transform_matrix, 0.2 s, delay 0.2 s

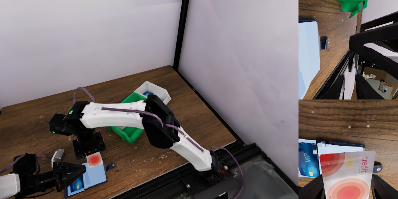R 239 92 90, -1 7 -100, 7 -100 -7, 53. L 196 140 88, 4 -96 -26, 5 -26 97, 12. Camera -117 0 707, 64 -27 -72, -39 -92 0
right matrix: 0.998 0.066 -0.009 0.239 0.067 -0.995 0.071 0.092 -0.005 -0.071 -0.997 0.090; gripper: 0.053
left matrix: 0.998 0.053 0.041 0.196 0.054 -0.257 -0.965 0.140 -0.040 0.965 -0.259 0.088; gripper: 0.012

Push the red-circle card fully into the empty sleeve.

right gripper: 0.050
left matrix: 0.998 0.029 0.048 0.201 0.054 -0.229 -0.972 0.126 -0.017 0.973 -0.230 0.092
